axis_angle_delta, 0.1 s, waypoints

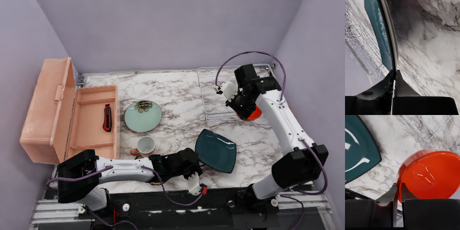R 304 -269 208, 31 5 -95, 71 -68 20, 6. L 173 -82 101, 31 -68 -67, -24 62 -75, 5. Camera -154 17 924, 55 -1 -84, -3 -100 -1

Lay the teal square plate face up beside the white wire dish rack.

right position: 0.0 0.0 0.0; rotation: 0.74 -0.16 0.65 0.4; gripper: 0.0
left position: -0.2 -2.8 3.2; rotation: -0.84 -0.22 -0.50 8.2; gripper: 0.0
